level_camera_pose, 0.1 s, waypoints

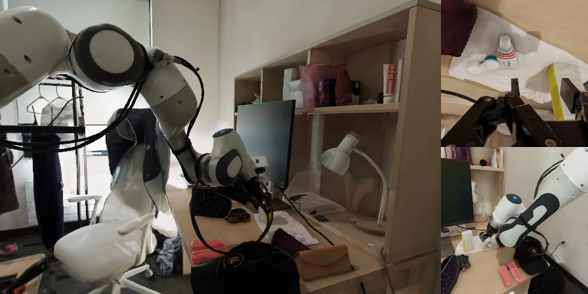R 159 325 791, 44 84 31, -60 2 80, 51. Camera 432, 0 12 99, 100 -1 0
R540581448544584531440502580051

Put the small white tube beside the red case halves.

R552588443534590526438501579051
